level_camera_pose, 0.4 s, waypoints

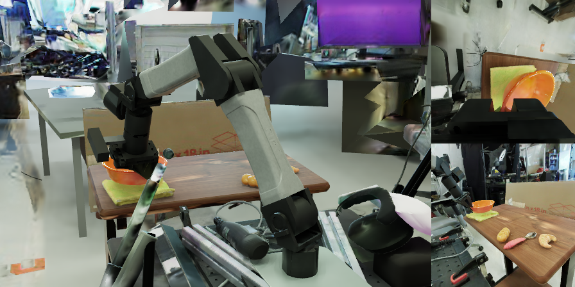R -161 436 1217, -19 92 34, -40 -39 83, 7. Camera 501, 0 28 96, 100 0 0
R460609554481592534460461583007

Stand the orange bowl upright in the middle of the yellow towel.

R461614552485594530460466585042
